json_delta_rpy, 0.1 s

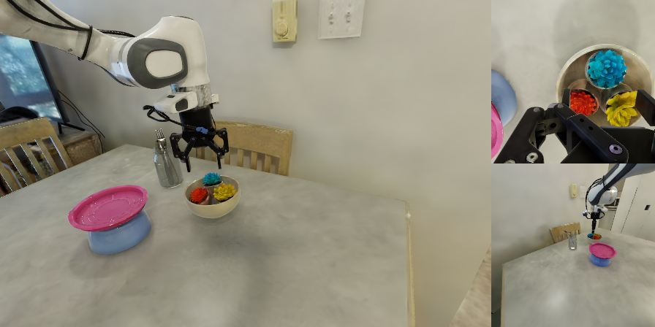R 729 -69 130, 1 0 -100, 57 -82 1, 76. Camera 288 -466 428, 76 46 -45, 49 -87 -7

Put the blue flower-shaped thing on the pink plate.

{"arm": {"position": {"x": 1.6, "y": -1.3, "z": -0.6}, "rotation": {"roll": 0.0, "pitch": 0.1, "yaw": -0.5}, "grip": 0.86}}
